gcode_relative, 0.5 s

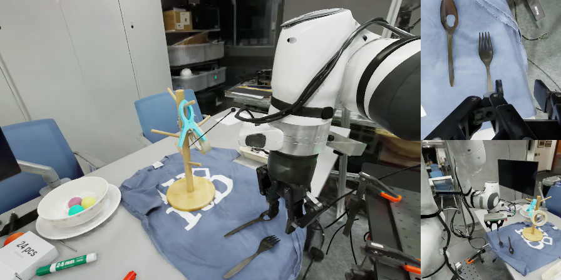R 378 176 144, 0 0 -100, -86 51 0, 42. Camera 344 491 470, 46 -77 -45, -87 -50 -4

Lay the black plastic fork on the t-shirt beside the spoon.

G91 G1 X0.5 Y0.1 Z-0.4 A0.0 B0.0 C0.0 S41.6
